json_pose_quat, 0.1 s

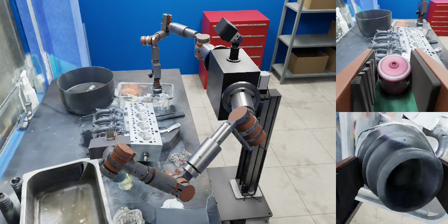R 327 -385 177, -1 16 -99, 7 -99 -16, 58. L 556 425 393, 6 -95 -31, -100 -6 0, 26. Camera 426 1314 1107, -8 -82 -56, -99 10 0
{"right": {"position": [0.327, -0.385, 0.177], "rotation": [0.079, -0.996, -0.035, 0.004], "gripper": 0.058}, "left": {"position": [0.556, 0.425, 0.393], "rotation": [0.401, 0.589, -0.556, 0.428], "gripper": 0.026}}

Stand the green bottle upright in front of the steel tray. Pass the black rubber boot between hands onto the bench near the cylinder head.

{"right": {"position": [0.330, -0.370, 0.219], "rotation": [0.065, -0.981, -0.183, 0.011], "gripper": 0.018}, "left": {"position": [0.557, 0.423, 0.329], "rotation": [0.406, 0.589, -0.555, 0.425], "gripper": 0.000}}
